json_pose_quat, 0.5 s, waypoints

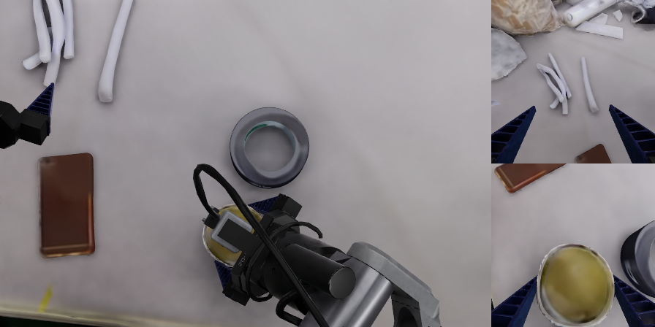R 246 16 47, 30 53 -79, 87 -49 0, 95. L 436 309 206, 78 -23 -59, -29 -96 -1, 103. Camera 191 0 1003, 17 0 -99, 2 -100 0
{"right": {"position": [0.246, 0.016, 0.047], "rotation": [0.163, -0.816, -0.479, -0.278], "gripper": 0.095}, "left": {"position": [0.436, 0.309, 0.206], "rotation": [0.061, 0.881, -0.133, 0.451], "gripper": 0.103}}

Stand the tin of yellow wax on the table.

{"right": {"position": [0.238, 0.081, 0.048], "rotation": [0.181, -0.789, -0.520, -0.274], "gripper": 0.080}}
